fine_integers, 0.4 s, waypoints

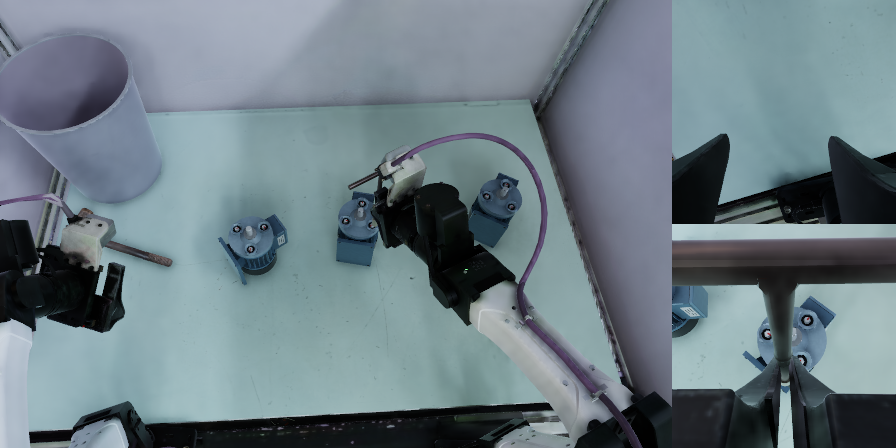R 371 -86 219, 76 50 -41, 55 -84 -1, 7. L 199 355 175, 48 -12 -87, -25 -97 0, 70. Camera -41 -21 926, 47 0 -88, 4 -100 2
37075,-8622,21945,-22979,-6785,-14914,694,19884,35476,17517,29527,-3699,7749,6963

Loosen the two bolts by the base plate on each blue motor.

38967,-9884,22141,-25489,-1802,-17113,0,19865,35467,17504,29532,-3702,7737,7034
